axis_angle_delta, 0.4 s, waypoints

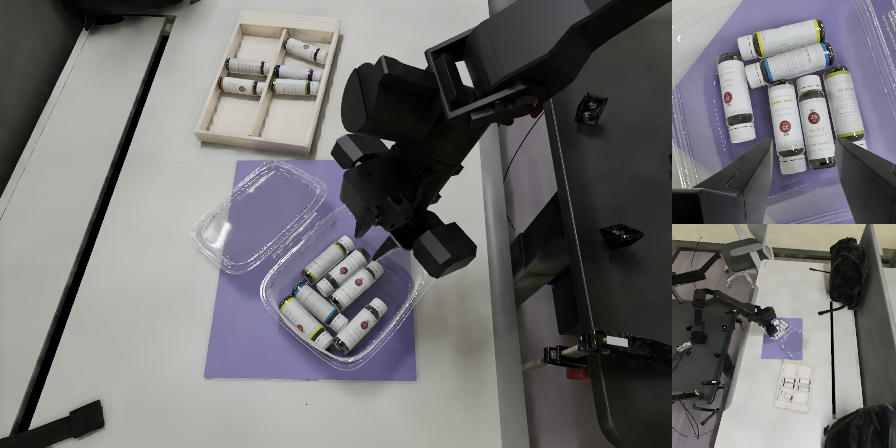R 421 129 102, 39 33 -86, 60 -80 -3, 32. Camera 437 349 577, 5 -45 -89, -100 -7 -2

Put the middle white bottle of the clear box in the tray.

position: -1.3 1.3 -1.4; rotation: -0.50 0.14 0.86 5.2; gripper: 3.3
